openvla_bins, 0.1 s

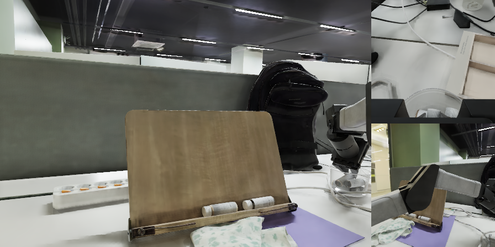R 532 164 792, 65 52 56, 56 16 -81, 20. Camera 281, 3 -99 -10

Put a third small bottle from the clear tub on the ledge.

128 125 128 130 128 128 33
